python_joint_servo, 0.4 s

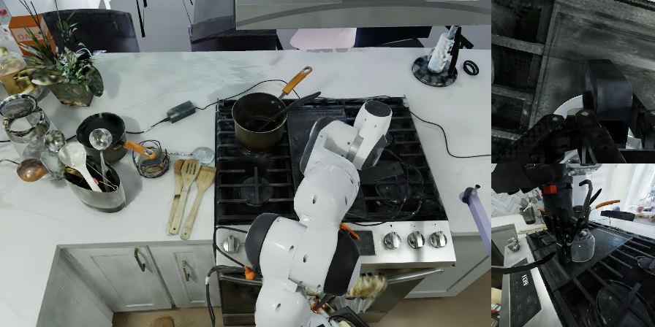R joints -18 8 -51 -113 8 118 -47, 226 -526 109, 0 0 -100, 44 90 0, 27. Camera -94 198 1206, 44 -39 -81, -66 -75 0
arm.servo_j([-0.307, 0.140, -0.897, -1.980, 0.143, 2.061, -0.824])
arm.gripper.move(0.027)

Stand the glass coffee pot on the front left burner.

arm.servo_j([-0.214, -0.019, -0.880, -2.017, 0.001, 2.002, -0.651])
arm.gripper.move(0.000)
